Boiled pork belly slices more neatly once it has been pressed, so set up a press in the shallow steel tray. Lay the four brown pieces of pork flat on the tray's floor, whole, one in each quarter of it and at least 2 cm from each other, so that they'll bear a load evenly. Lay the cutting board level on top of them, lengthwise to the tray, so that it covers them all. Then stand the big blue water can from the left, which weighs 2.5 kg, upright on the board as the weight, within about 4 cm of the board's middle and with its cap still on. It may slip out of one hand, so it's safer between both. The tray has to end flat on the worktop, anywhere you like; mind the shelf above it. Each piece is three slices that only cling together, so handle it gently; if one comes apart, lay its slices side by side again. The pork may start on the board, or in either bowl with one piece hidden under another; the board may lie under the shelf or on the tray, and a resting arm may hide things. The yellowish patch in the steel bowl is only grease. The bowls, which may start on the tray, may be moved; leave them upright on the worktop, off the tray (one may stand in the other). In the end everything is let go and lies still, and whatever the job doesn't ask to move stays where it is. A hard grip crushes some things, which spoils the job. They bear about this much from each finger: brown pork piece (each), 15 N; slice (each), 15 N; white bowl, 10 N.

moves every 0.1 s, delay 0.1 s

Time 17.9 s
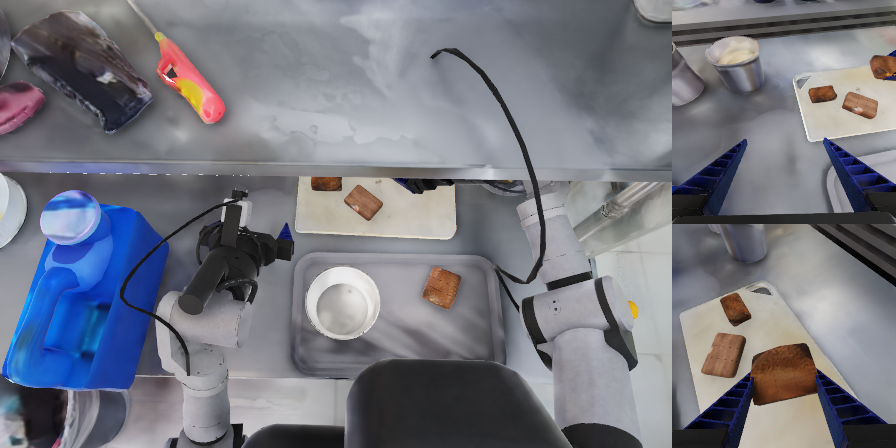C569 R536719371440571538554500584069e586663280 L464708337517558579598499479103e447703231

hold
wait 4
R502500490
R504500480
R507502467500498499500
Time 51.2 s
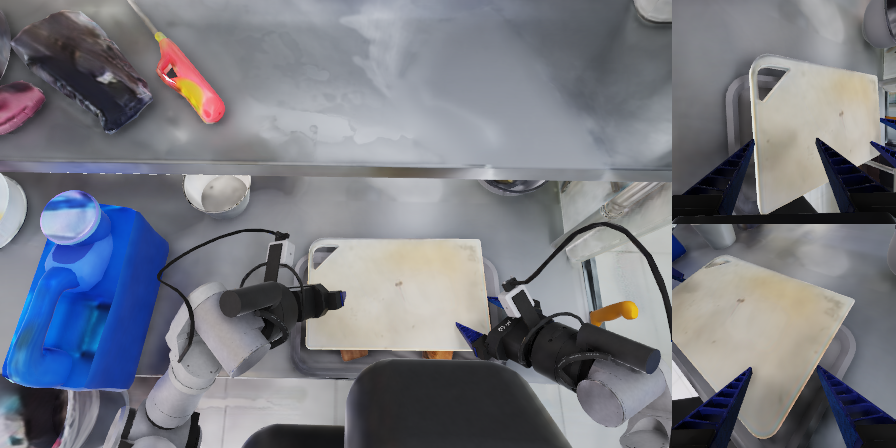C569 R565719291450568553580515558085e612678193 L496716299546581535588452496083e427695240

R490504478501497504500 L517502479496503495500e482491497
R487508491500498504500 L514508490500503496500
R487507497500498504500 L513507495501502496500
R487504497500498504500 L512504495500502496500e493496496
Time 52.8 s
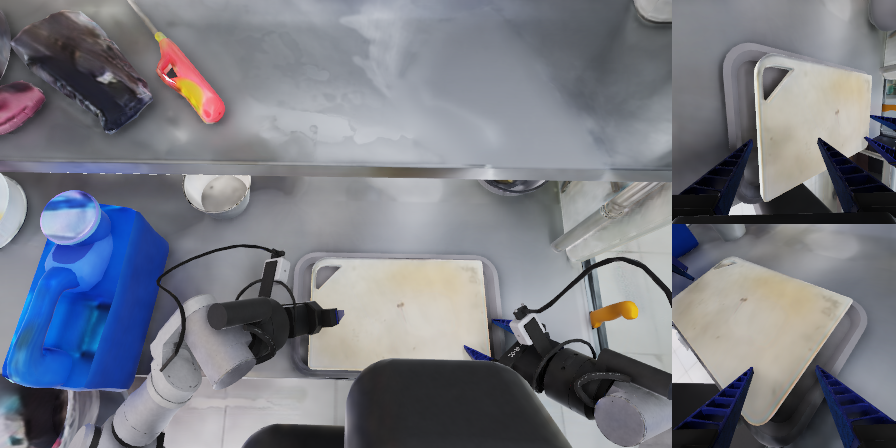C569 R568725283445566552578517561082e609674183 L494721293551581530585447496085e416690234

hold
hold
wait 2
R500492499500499499500 L498492500
R500484499500499497500 L496484500501500502500
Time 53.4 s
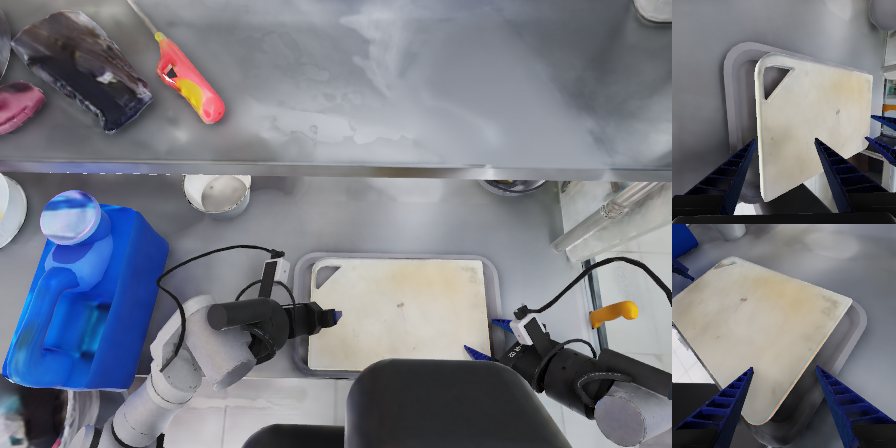C569 R568724283445566551578517561082e610673184 L494720292552581529585447496081e415689235

R509474504501497495500 L481474505501502503500
R518467508501495494500 L468469506499505503500
R536473516501496492500 L456467510500504504500e464461512
R549483519502496490500 L454466507501505504500e461455504
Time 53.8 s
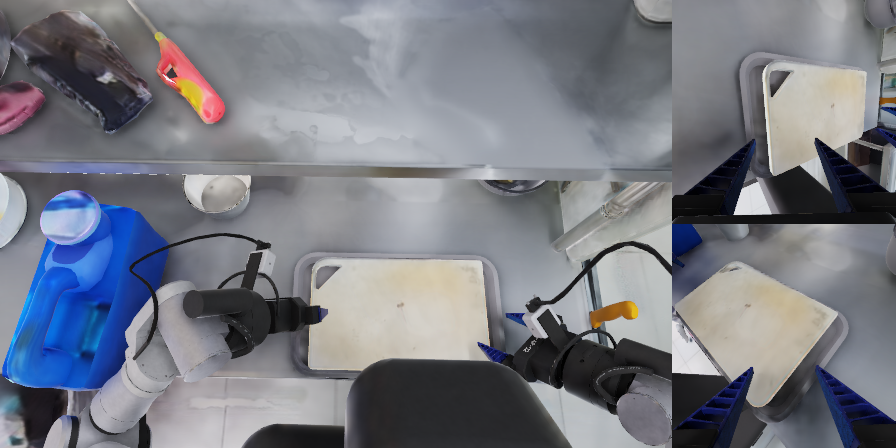C569 R574714284447570548576512564082e616669187 L485710292550583525586450492081e410683239

R550490519502498491500 L457465505502504505500
R544493517501499492500 L462464502503502505500
R532495512500499494500 L468463500504501506500e477459497
R521496508501500496500 L472464500505501507500e478455495
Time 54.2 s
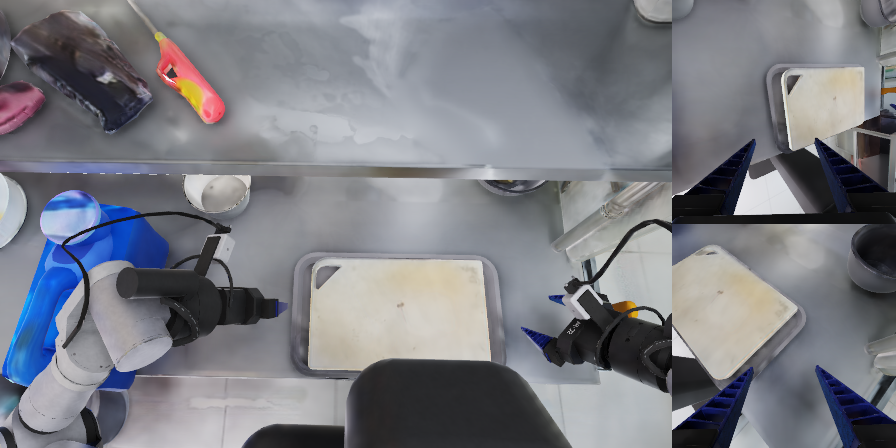C569 R592710290455576547574502567082e624663194 L469696293546585524589456486081e398668240

R510498504e500503504 L474464499506500507500
R503499501 L475463498507500507500
L471463499508499508500e489469488
L467463501508498508500e490469484
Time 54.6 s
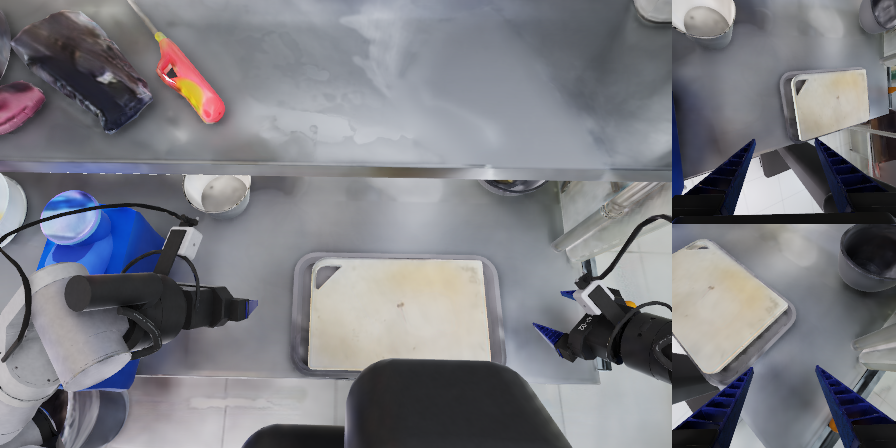C569 R596709291457576548574500567082e624663195 L458680292538587531592466482081e392654239

L458465502507498507500
L452466503507498507500
L447472503506497506500e498495482
L443477502506497506500e498493476
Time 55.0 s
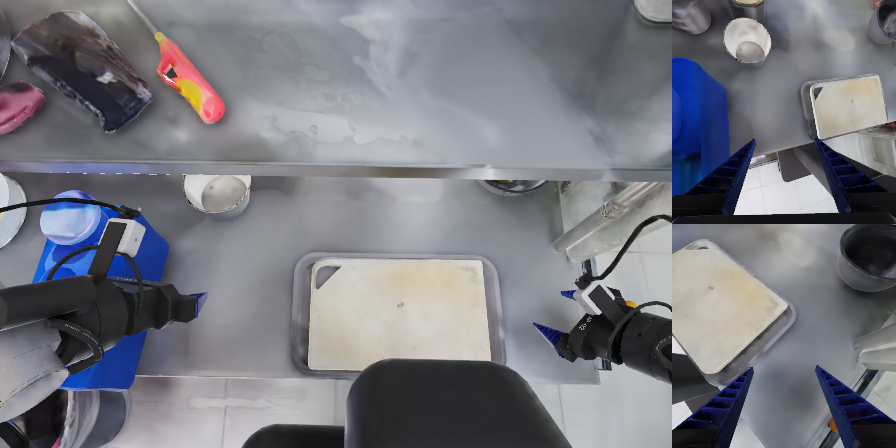C569 R596709291457576548574500567082e624663195 L437665294527587542596480480081e389647232

L438486499504497506500
L437492498503497506500
L438500497502497505500
L439504497502498505500
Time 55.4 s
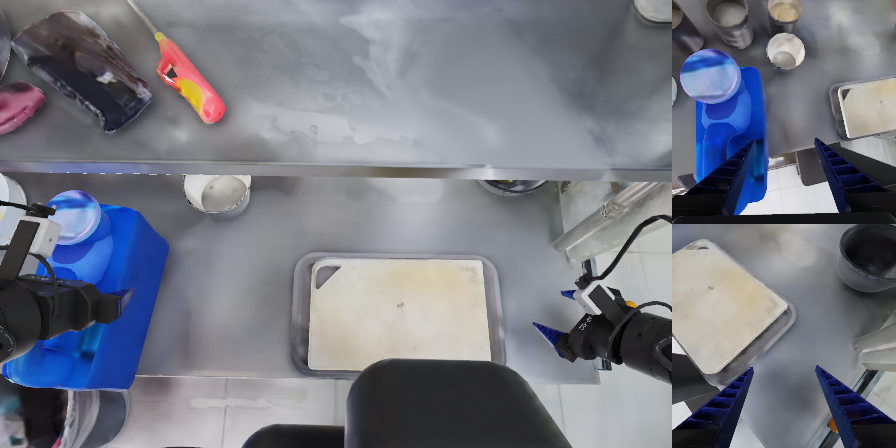C569 R596709291457576548574500567082e624663195 L411662294517586548598491481081e389645222

L446506498500498505495e502495482
L454506499499497505495
L470503501498498504500
L483499504498499503500
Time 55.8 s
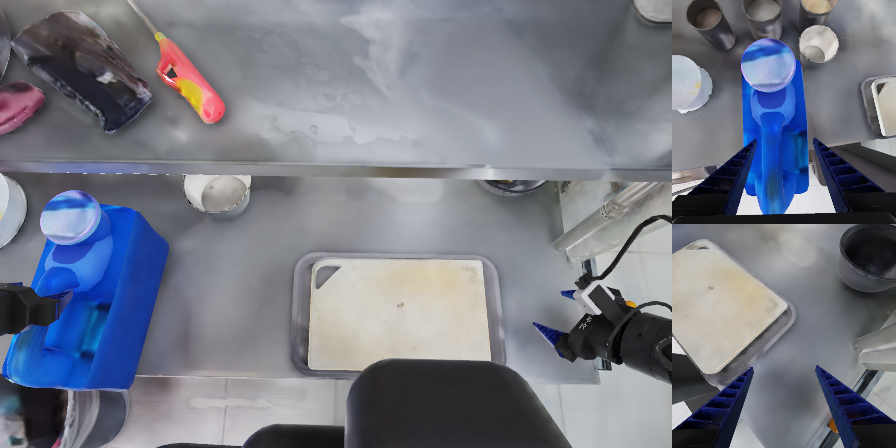C569 R596709291457576548574500567082e624663195 L394664295510587548599498483076e389644217

L492499503e499484494
Le500489492
hold
hold
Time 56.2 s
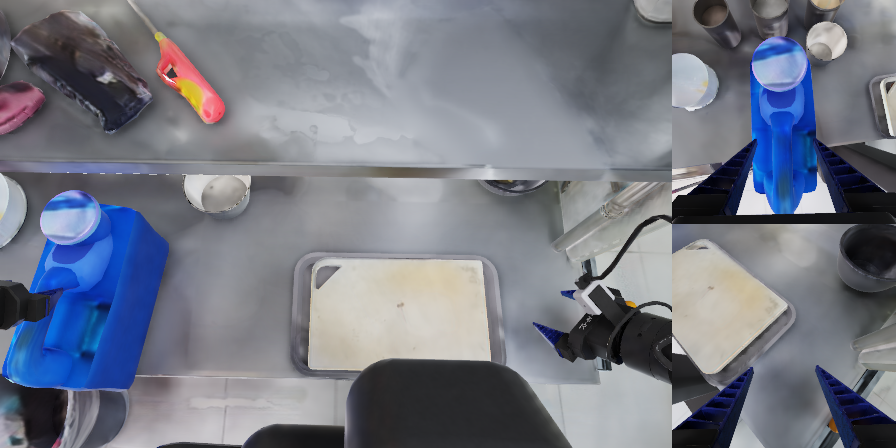C569 R596709291457576548574500567082e624663195 L391664295508588547599500484076e389640215

hold
L500506501
L499513502
L499524501
L499529502e504499483
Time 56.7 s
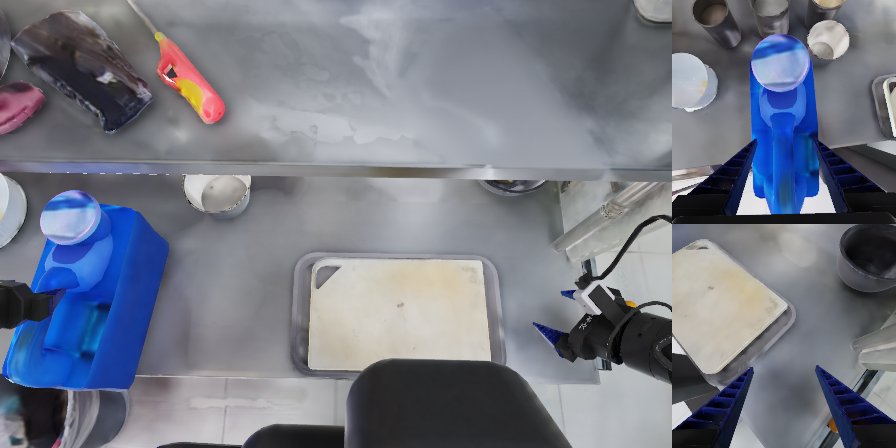C569 R596709291457576548574500567082e624663195 L390669296507588547599500484076e389641213

L499531501e504496482
L498531499
L499526500499500500460
L500520501499500500460
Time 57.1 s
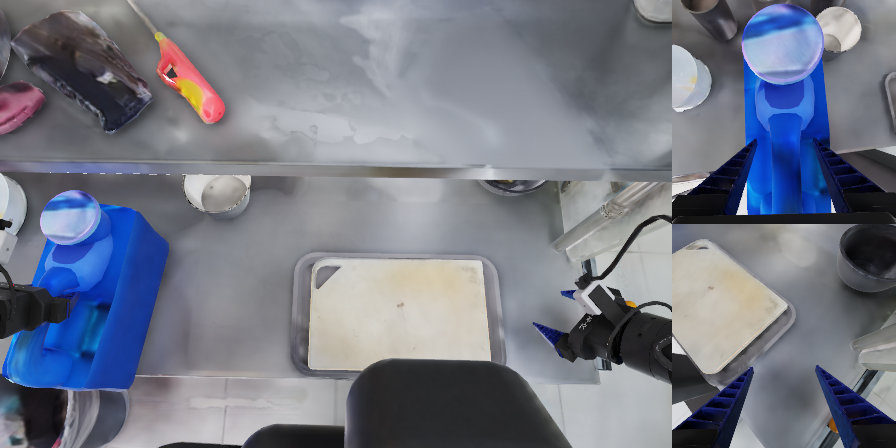C569 R596709291457576548574500567082e624663195 L389679297507588547599500484069e390643209

L501511500500500499460
L501504499500500499460
L499501499500500500464
L500501499499500500464
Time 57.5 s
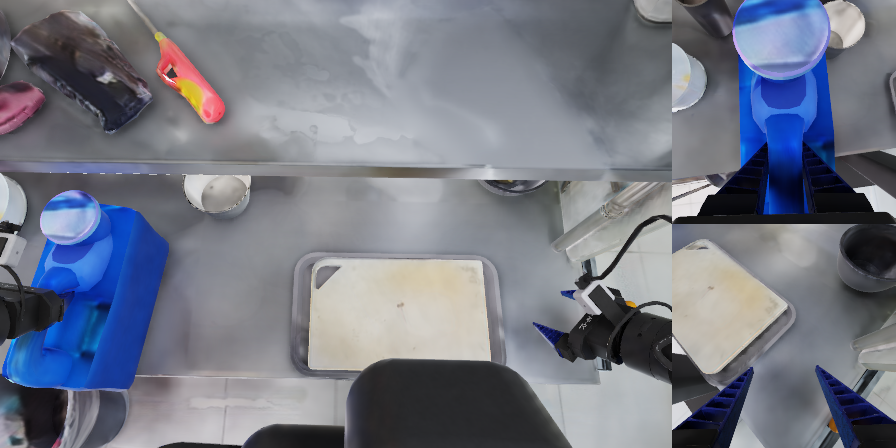C569 R596709291457576548574500567081e624663195 L390683298508588547599500483036e391644208

L500499499499500500464e500493498
L500497499e500492498
L499495501
L500492503
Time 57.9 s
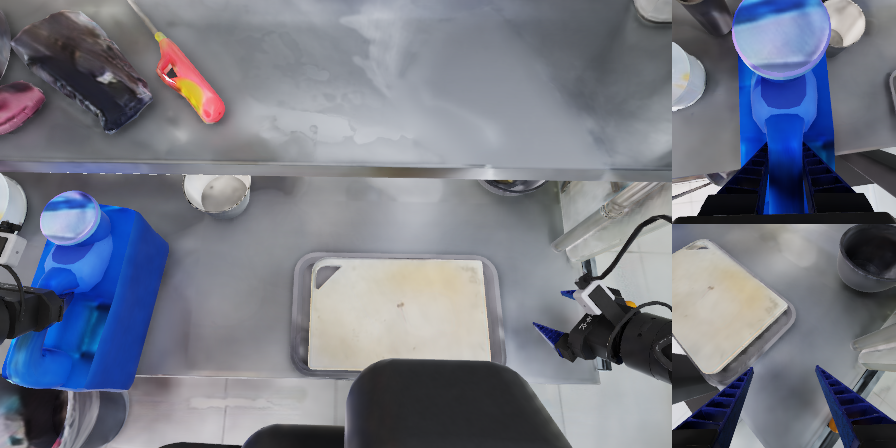C569 R596709291457576548574500567081e624663195 L390683297508589546599500483036e390642208

L500490505
L500488507
L500485509503500501490
L500483511504500501490
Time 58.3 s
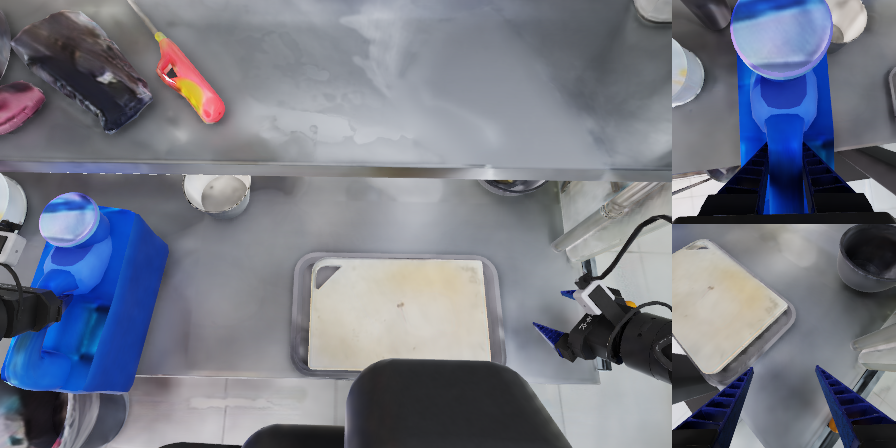C569 R596709291457576548574500567081e624663195 L390682296508590543599499484036e390640209

L500480512505500501490
L500478513505500500490
L500476513505501500490
L500475513505501501490e498486505
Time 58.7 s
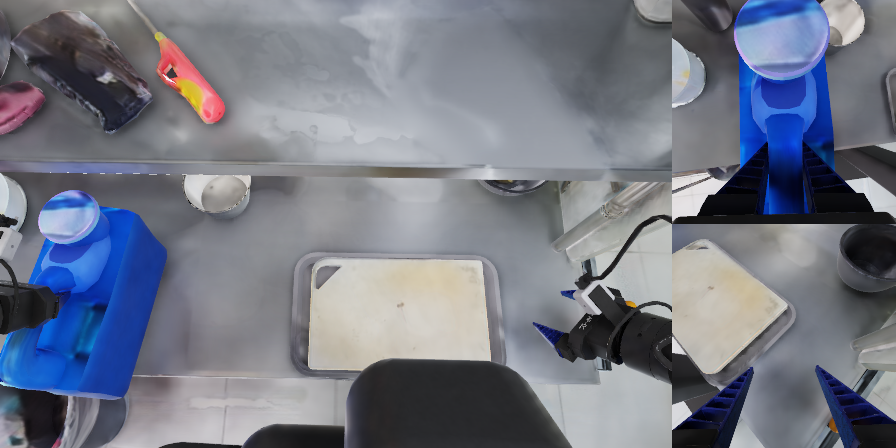C569 R596709291457576548574500567081e624663195 L390679297509590543599498484036e389638211

L499471513505500501490e498484506
L499469513505500501490
L499468512504500501490
L500468512504500501490
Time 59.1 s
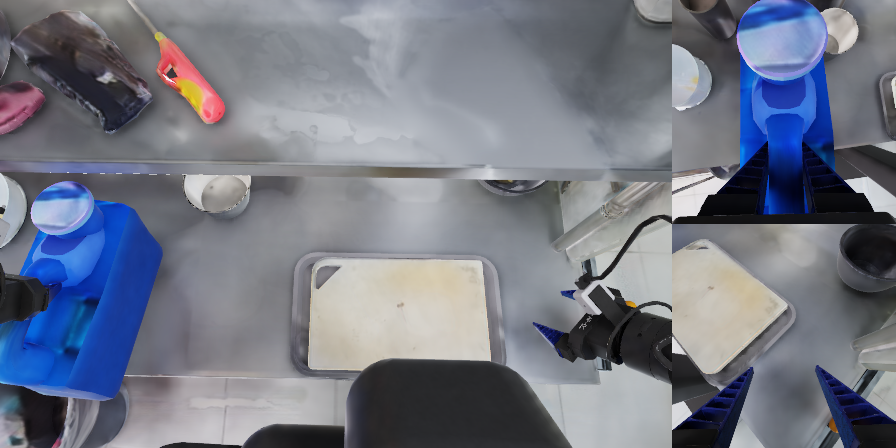C569 R596709291457576548574500567081e624663195 L389672299508590542599499484036e389633213

L501468513505500501490
L501469513506500501490
L501474512505501500490
L501479512505501500490e501486503
